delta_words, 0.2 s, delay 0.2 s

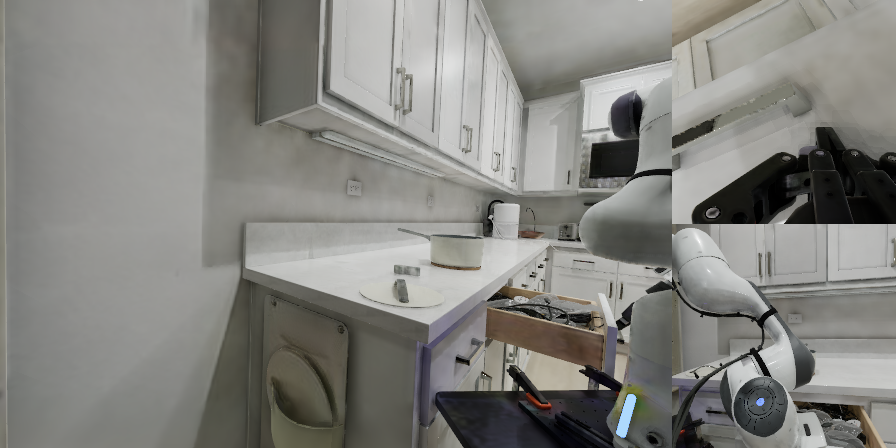R 854 299 791, -48 78 40, -85 -29 -45, 0. Camera 192, 0 4 100, 100 -4 0

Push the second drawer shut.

R left 62 down 1 away 54 cw 1
